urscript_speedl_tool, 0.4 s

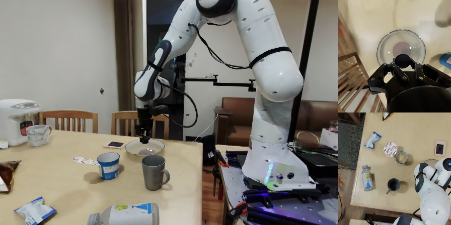R -121 339 844, 0 100 0, -40 0 -91, 55. Camera 416, 0 23 97, 100 -2 0

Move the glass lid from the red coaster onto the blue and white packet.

speedl(in_tool([-0.021, 0.133, -0.165, 0.01, 0.01, -0.13]), a=5)
rq_move(214)
